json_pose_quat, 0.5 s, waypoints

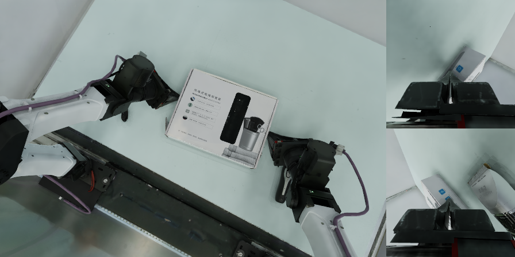R 341 -152 44, 63 31 -71, -60 -38 -70, 0. L 320 156 31, 57 -31 -77, 67 -38 64, 0. Camera 148 3 757, 14 8 -99, 46 -89 0
{"right": {"position": [0.341, -0.152, 0.044], "rotation": [0.314, -0.804, 0.459, -0.213], "gripper": 0.000}, "left": {"position": [0.320, 0.156, 0.031], "rotation": [0.293, 0.811, 0.475, 0.177], "gripper": 0.000}}

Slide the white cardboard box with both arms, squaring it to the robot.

{"right": {"position": [0.336, -0.141, 0.053], "rotation": [0.344, -0.808, 0.437, -0.195]}, "left": {"position": [0.351, 0.131, 0.055], "rotation": [0.349, 0.806, 0.440, 0.184]}}
